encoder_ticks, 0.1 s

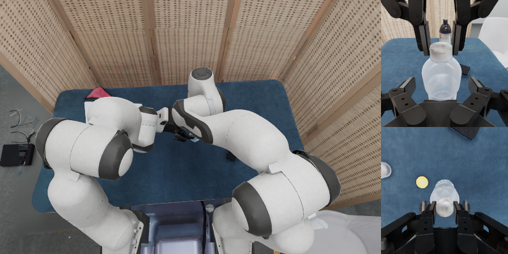R joints 11 -13 10 -142 3 130 61, 417 -88 241, 0 0 -100, -100 -5 0, 27. L joints -32 9 14 -143 -97 120 104, 416 -73 175, 4 -91 -42, -100 -4 1, 85. Camera -82 -31 1149, 46 -3 -89, -2 -100 2
2170,1902,2167,429,2083,3523,2745,27,1680,2154,2202,420,939,3412,3228,85

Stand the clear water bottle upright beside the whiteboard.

2170,1902,2167,429,2084,3523,2745,0,1676,2164,2197,426,927,3416,3233,85
